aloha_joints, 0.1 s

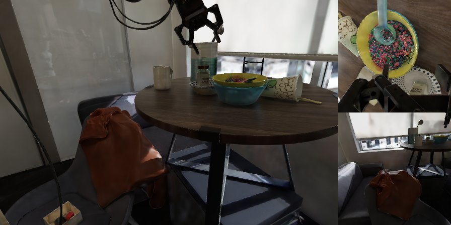R joints 0 13 -29 -90 -5 125 -62, 637 -351 185, 27 -35 -90, -55 71 -44, 70. Camera 67 -609 209, 75 56 -36, 58 -81 -5
[0.000, 0.229, -0.506, -1.563, -0.092, 2.186, -1.073, 0.79]

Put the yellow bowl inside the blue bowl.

[-0.002, 0.228, -0.504, -1.570, -0.090, 2.194, -1.082, 0.80]
